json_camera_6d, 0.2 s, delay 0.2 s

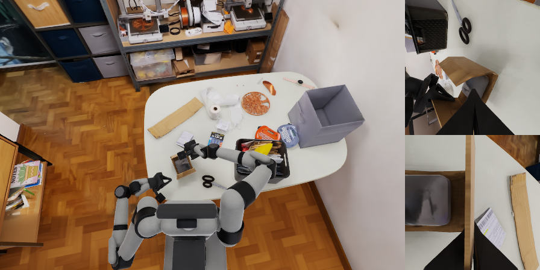R -106 97 1291, -61 17 77, -35 -93 -7, 2. L -180 248 1197, 76 -2 65, -52 58 62, 0. Camera 1290, 1 -46 -89
{"right": {"position": [-0.106, 0.097, 1.291], "rotation": [-0.704, 0.317, -0.635, -0.355, -0.932, -0.072], "gripper": 0.002}, "left": {"position": [-0.180, 0.248, 1.197], "rotation": [0.393, 0.812, -0.433, -0.524, 0.584, 0.620], "gripper": 0.000}}

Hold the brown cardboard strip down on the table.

{"right": {"position": [-0.106, 0.092, 1.284], "rotation": [-0.700, 0.334, -0.631, -0.348, -0.931, -0.106], "gripper": 0.000}, "left": {"position": [-0.180, 0.247, 1.196], "rotation": [0.390, 0.813, -0.432, -0.519, 0.581, 0.627], "gripper": 0.000}}
